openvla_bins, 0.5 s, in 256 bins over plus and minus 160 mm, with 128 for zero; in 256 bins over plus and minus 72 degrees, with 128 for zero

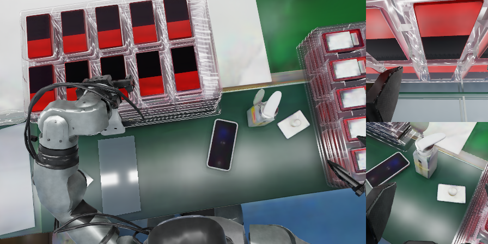R 359 64 593, -49 -55 68, 81 -58 12, 82. L -158 -91 592, -6 -45 89, -99 12 0, 77. Camera 864, 0 -17 -99

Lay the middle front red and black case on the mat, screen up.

128 128 128 128 128 128 255 126 128 127 129 129 128 240
